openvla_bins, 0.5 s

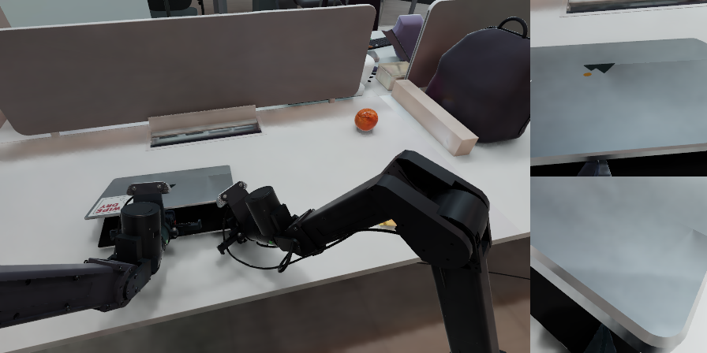R -82 109 734, -61 1 79, 68 -50 53, 0. L -221 82 669, -11 -31 94, 99 -8 9, 0. Camera 605, 0 -73 -68

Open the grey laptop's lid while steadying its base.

128 129 128 128 127 128 0 114 93 124 149 137 138 0
